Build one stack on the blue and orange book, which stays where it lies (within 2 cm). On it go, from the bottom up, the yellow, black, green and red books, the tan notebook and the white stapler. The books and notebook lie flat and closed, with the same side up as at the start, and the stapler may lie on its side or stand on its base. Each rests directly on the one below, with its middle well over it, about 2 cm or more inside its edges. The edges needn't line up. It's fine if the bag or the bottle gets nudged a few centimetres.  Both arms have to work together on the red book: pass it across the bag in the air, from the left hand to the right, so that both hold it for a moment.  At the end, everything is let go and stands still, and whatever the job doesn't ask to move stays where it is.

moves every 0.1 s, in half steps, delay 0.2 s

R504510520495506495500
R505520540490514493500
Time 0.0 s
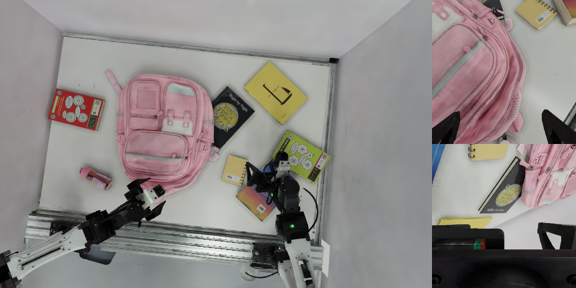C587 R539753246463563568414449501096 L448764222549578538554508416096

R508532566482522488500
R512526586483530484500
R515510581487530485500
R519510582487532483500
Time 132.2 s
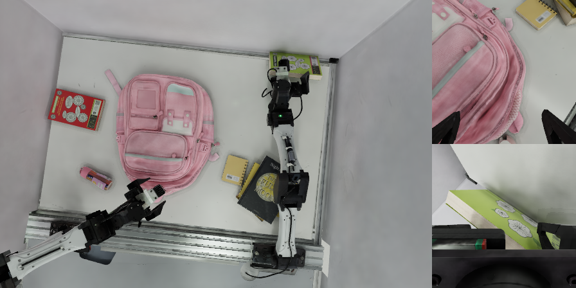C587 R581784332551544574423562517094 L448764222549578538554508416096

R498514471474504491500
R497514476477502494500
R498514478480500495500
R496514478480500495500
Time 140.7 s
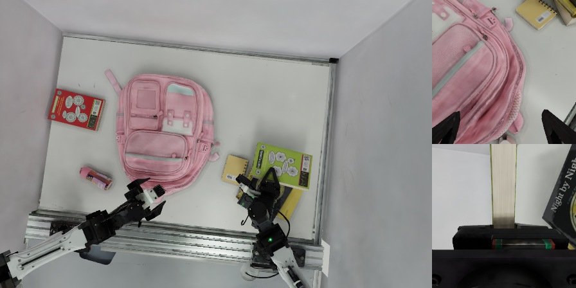C587 R549756237527539588494592461020 L448764222549578538554508416096

R512514447511526501490
R516514454513526501490
R520512459515526500490
R517514458515524500490
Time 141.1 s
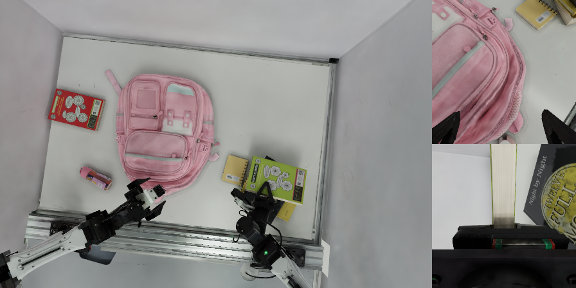C587 R547760227530539587492592462020 L448764222549578538554508416096

R512514461513522501490
R517508470515522500490
R519504478513522496490
R519502486513520494490
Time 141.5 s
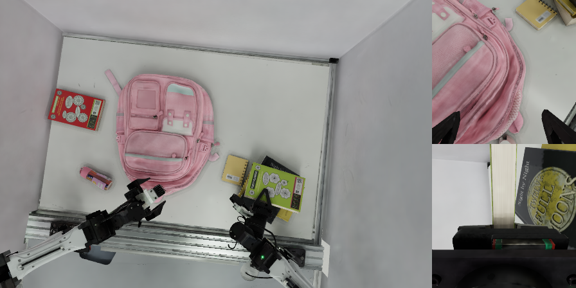C587 R546763221532539586489592462020 L448764222549578538554508416096

R518500489513518494490
R514498492515516494490
R512496492515514494490
R513498494514514492490
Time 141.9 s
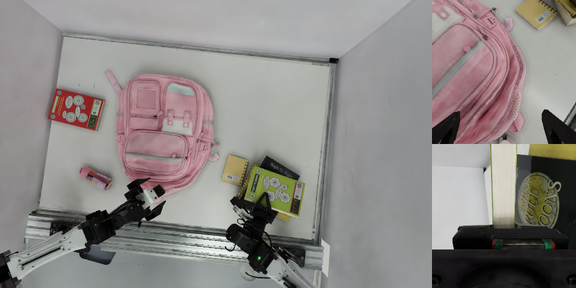C587 R547766217534540585487592462020 L448764222549578538554508416096

R513494496514514492490
R515490500516512491490
R513486503516512489490
R512482505516510489490
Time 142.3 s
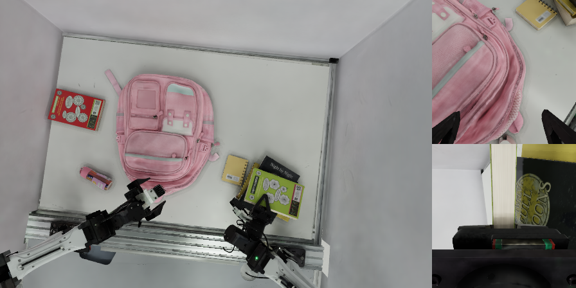C587 R546768216535541584485591462020 L448764222549578538554508416096

R512482505516510489490
R512482507516510489490
R512482507514508490490
R510482506514508492490
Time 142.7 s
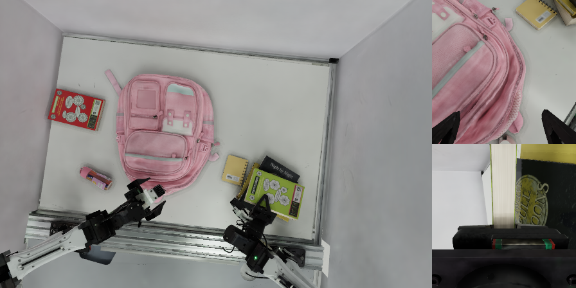C587 R547769215537539584486592463020 L448764222549578538554508416096

R506482507512506497490
R504486505510504497490
R501490504506502500490
R499494502
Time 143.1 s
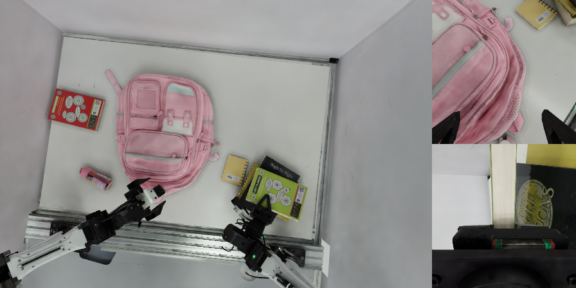C587 R548767216541534585488594468020 L448764222549578538554508416096

hold
hold
hold
hold
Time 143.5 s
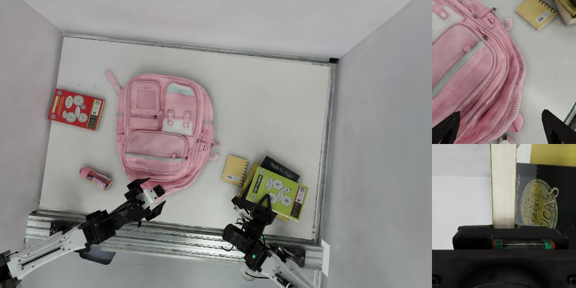C587 R548766216541532585488595470020 L448764222549578538554508416096

R495520505
R493540512
R493548510
R497548505
R501532504
R501522502
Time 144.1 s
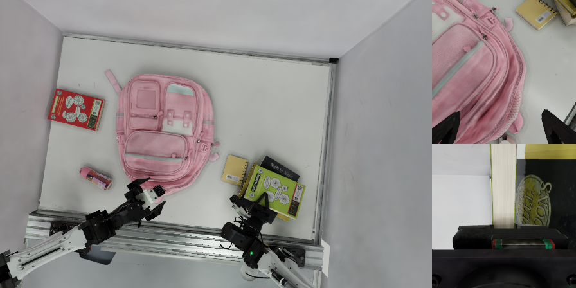C587 R547771217541532585488595470020 L448764222549578538554508416096

R504518501490498503514
R506518500483498505513
R506516500473498508525
R502518499466496512513
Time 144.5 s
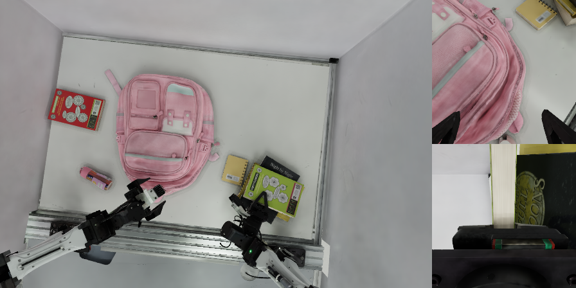C587 R547772218541532586487595471026 L448764222549578538554508416096

R496518499459494516522
R491522496455492517514
R487526485459492516514
R482528474462490513506
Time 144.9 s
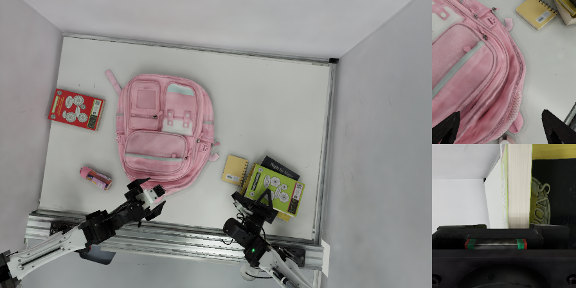C587 R549771219542541581481591464058 L448764222549578538554508416096

R478530465468490511506
R476526459472492512500
R474522458477494513500
R475520457479496514500
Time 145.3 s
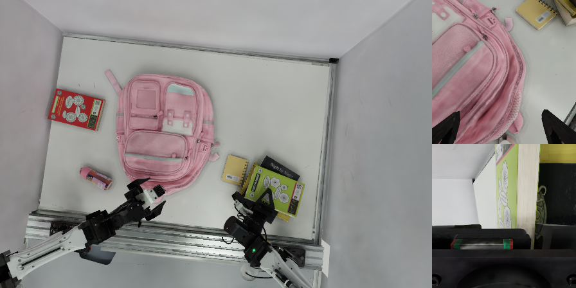C587 R548772217540548578482587455065 L448764222549578538554508416096

R481520455480500512500
R483522455480500510500
R486520456481502507500
R490520457483502505500
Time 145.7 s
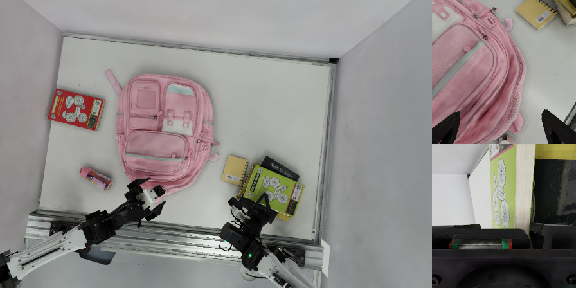C587 R544771213536551578480586453066 L448764222549578538554508416096

R493502460483504505500
R498486463484504502500
R504456470484504500500
R511434474483504499500
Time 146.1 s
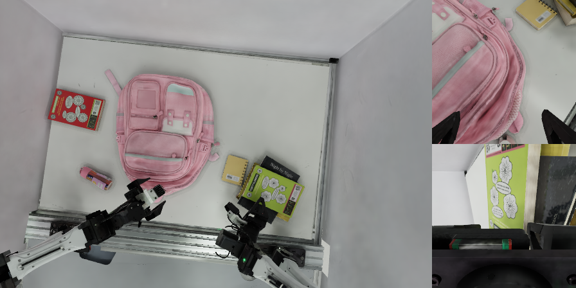C587 R541770210534552578478585453066 L448764222549578538554508416096

R516450477483504499500
R520476476482504497500
R522510475479502493500
R520522476479502491500
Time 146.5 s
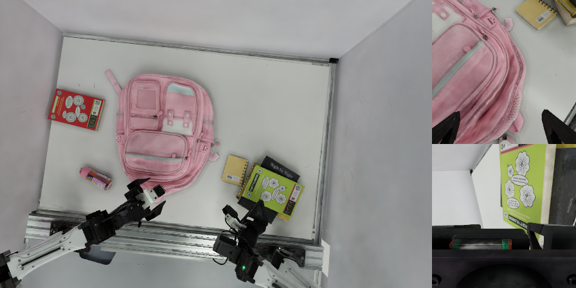C587 R539759209533552579474585455066 L448764222549578538554508416096

R513520480482500495500
R511520480482500497500
R507520481483500499500
R504518484485500500500
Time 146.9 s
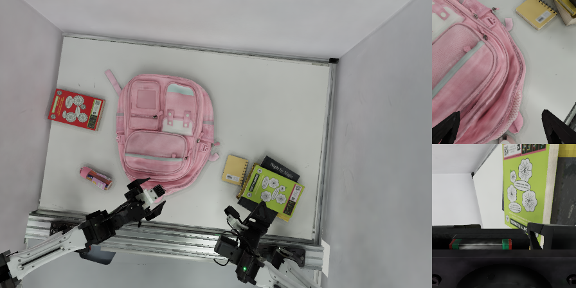C587 R541759208535552578477585453066 L448764222549578538554508416096

R501516489488500501500
R500510494492500502500
R499506496
hold
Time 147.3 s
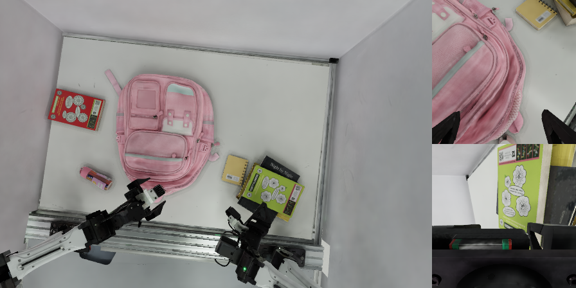C587 R542760207536556574477583448066 L448764222549578538554508416096

hold
hold
hold
L477496515496494501500
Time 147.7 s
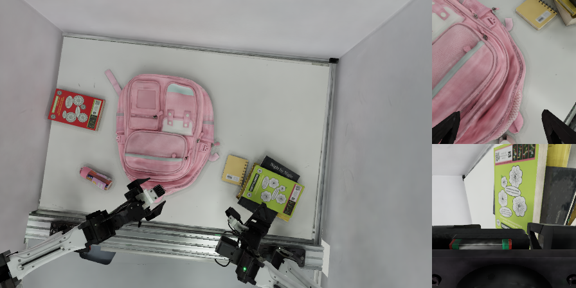C587 R542761206536558573477581447066 L448764222549578538554508416096

L454490530494490502500
L430490540491484505500
L415490547491482505500
L411498540489484505500
L435508520490492507500
L434524517486494508500
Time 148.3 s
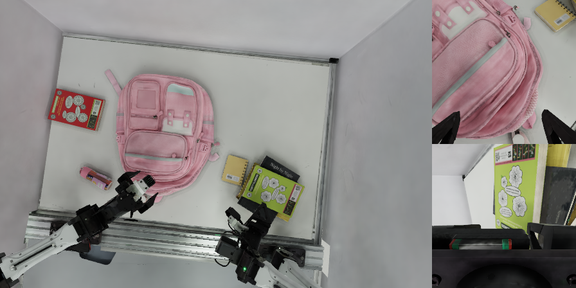C587 R542761206536558573477581447066 L438760231544579543564506423096

L432532517486494510500
L420538525484490509500
L435528518488492508500
L438526515487494506500
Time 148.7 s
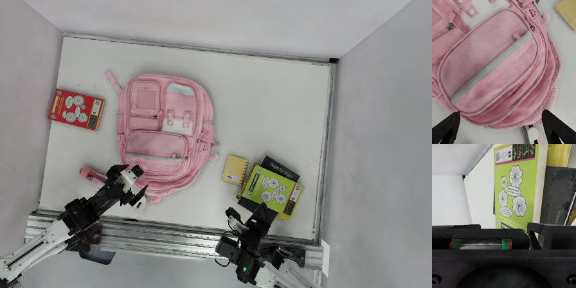C587 R542761206536558573477581447066 L428763237538582542570504428096

L438526515487496506500
L426530525485492506500
L436526518487494506500
L442528514487494506500
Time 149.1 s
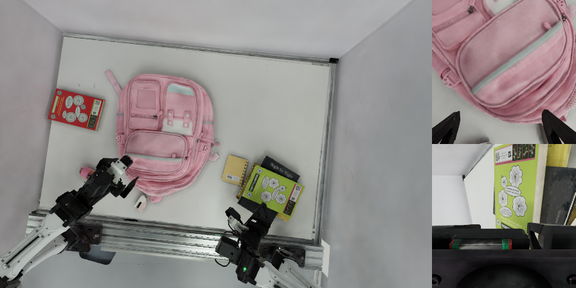C587 R542761206536558573477581447066 L420765242534584542574503433096

L442532514485496504500
L429538522483492505500
L440536517485494504500
L446536515483496505495
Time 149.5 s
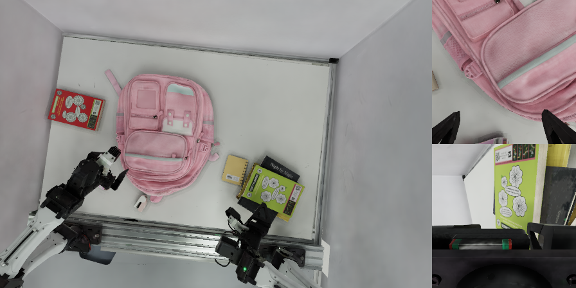C587 R542761206536558573477581447066 L410766248530586542579502439096

L447532517485496504495
L435534527483492505500
L448524523486494502500
L451514526490494501500
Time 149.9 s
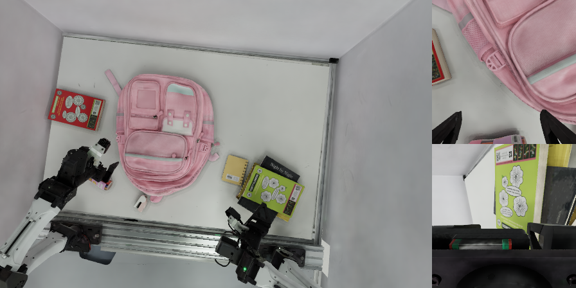C587 R542761206536558574477582447066 L398772253523589538584501446092

L453508534492494500500
L442508543490490501500
L452508534492492500500
L453512532489494499500
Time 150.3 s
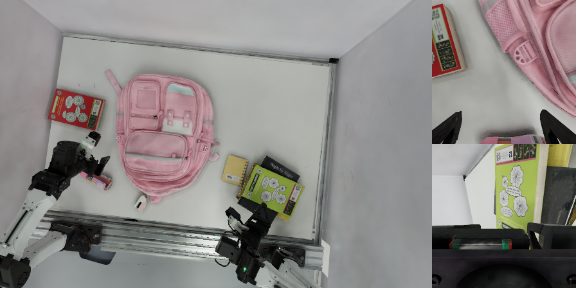C587 R542761206536558574477582447066 L390774257519591536588501452092

L450512531489494499500
L439512542489490499500
L451510533491492498500
L452512530489494499500
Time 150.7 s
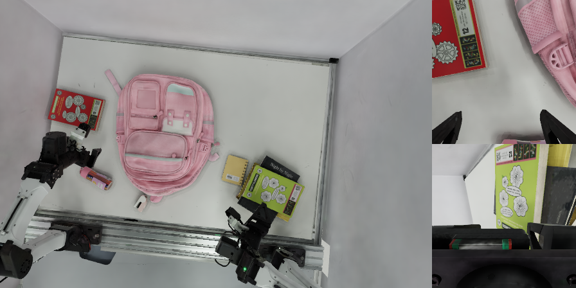C587 R542761206536558574477582447066 L380777263515593534591501459092

L451512533489494499500
L439514542487490499500
L450512531489492499500
L449514527490492501500
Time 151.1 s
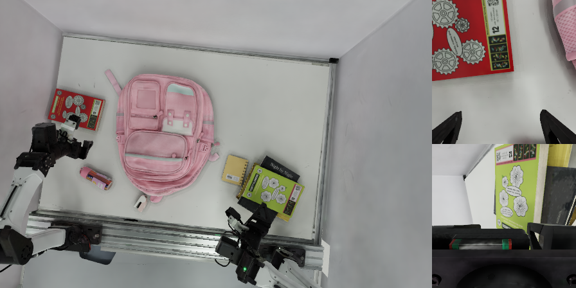C587 R542761206536558574477582447066 L370779271510594531594501467092

L447514527488490501500
L454510528490492501500
L455512523490492501500
L462512513490494501500
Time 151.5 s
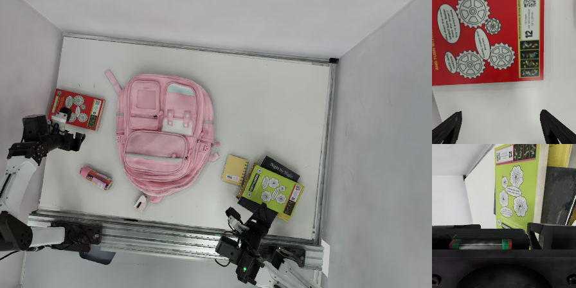C587 R542761206536558574477582447066 L363781275508595529596500472092

L476518505492498500500
L486526502494500502500
L493538496494500502500
L498544499
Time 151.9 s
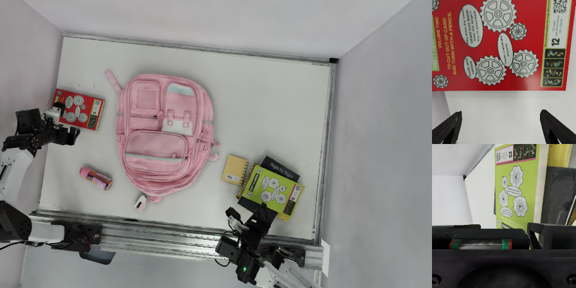C587 R542761206536558574477582447066 L357784279507596526597499476092

L496544495
L499550490494502500500
L499546488494502500500
L499542490
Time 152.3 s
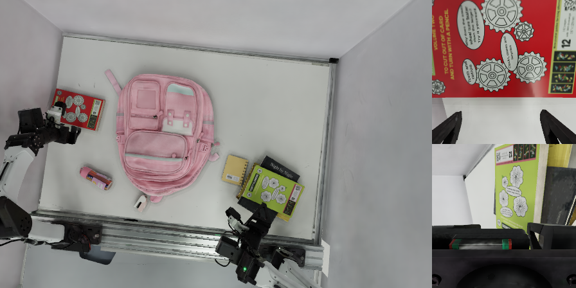C587 R542761206536558574477582447066 L357787280507596527597500476092

L499536490
L499534490
L501534487
L500538485494502500500
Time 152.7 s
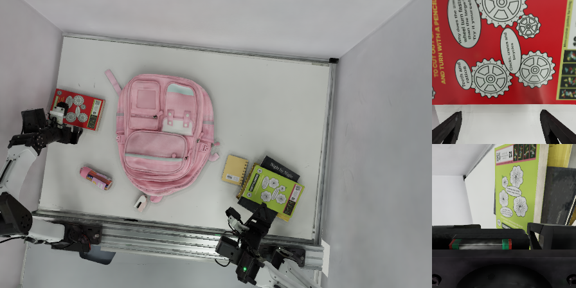C587 R542761206536558574477582447066 L357790280507596527597500476092

L500538484494502500500
L500534485494502500500
L500526485494502500500
L501520487494502500500
